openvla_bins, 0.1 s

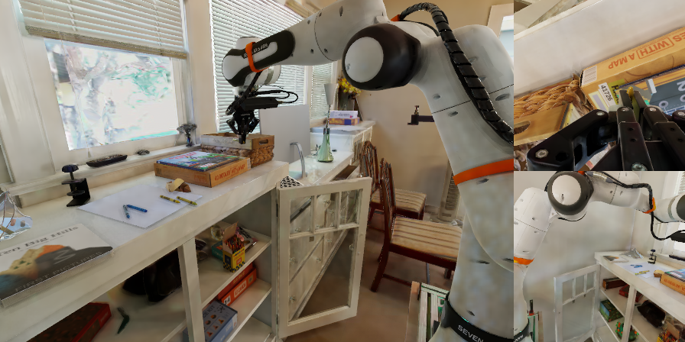R -56 -117 949, -9 87 48, -84 19 -51, 7. Camera 294, -2 -96 -29

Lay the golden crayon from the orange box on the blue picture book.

121 133 130 128 120 126 1
